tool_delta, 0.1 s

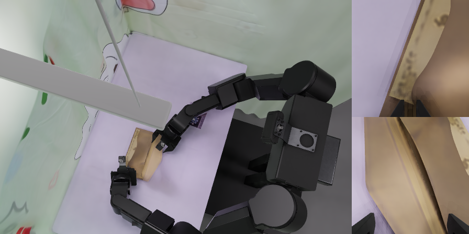R -70 1289 206, -51 75 -42, -76 -17 62, 63. L -213 1309 110, -3 83 55, 100 1 3, 10. Camera 1334, 0 97 25, 100 0 0

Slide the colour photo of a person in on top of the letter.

R506491473492507515491 L498505505498499500499
